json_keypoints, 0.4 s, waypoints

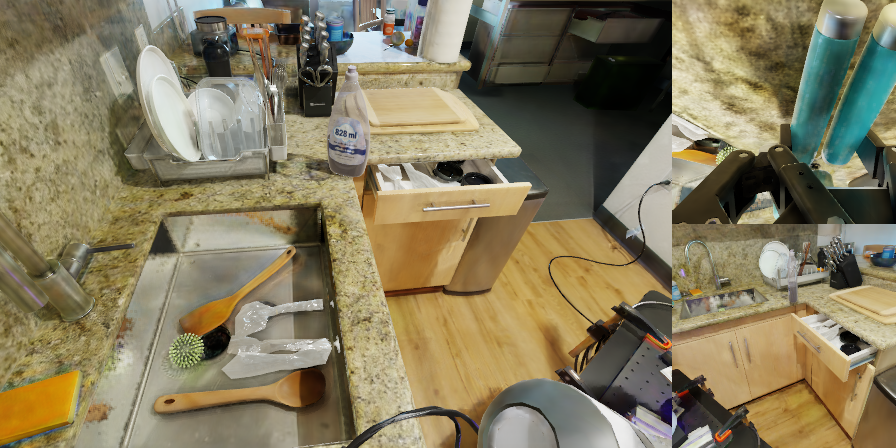R 276 617 196, 48 33 -81, -48 87 7, 51. Camera 262 617 680, 58 -44 -68, -59 -81 2
{"arm": {"points": [218.1, 576.7, 293.1, 293.0, 585.6, 193.3, 258.6, 647.6, 198.3]}}

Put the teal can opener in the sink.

{"arm": {"points": [216.9, 572.0, 302.8, 282.3, 598.2, 204.4, 267.2, 624.6, 206.2]}}
